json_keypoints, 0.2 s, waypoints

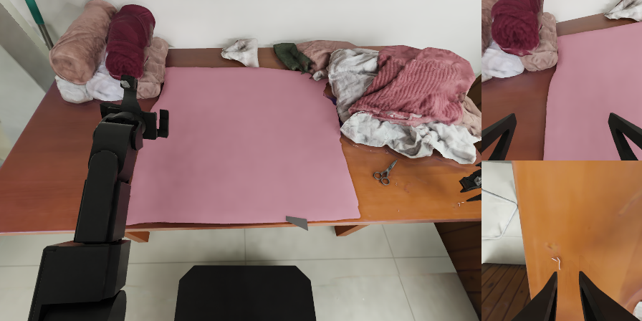R 427 -583 35, -1 3 -100, 100 9 -1, 23. L 611 278 143, 86 10 -51, 0 -98 -18, 99. Base. Camera 219 26 567, 51 0 -86, 0 -100 1
{"right": {"points": [428.6, -587.4, 155.2, 406.1, -585.2, 35.4, 448.6, -581.3, 35.1]}, "left": {"points": [508.1, 266.1, 204.2, 611.1, 219.3, 132.4, 610.6, 336.5, 154.2]}, "base": [0.0, 0.0, 0.000]}

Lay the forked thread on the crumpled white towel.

{"right": {"points": [425.8, -587.6, 151.4, 402.6, -586.2, 31.6, 446.3, -581.9, 31.3]}, "left": {"points": [508.2, 266.1, 204.4, 611.0, 219.3, 132.4, 610.5, 336.4, 154.1]}}
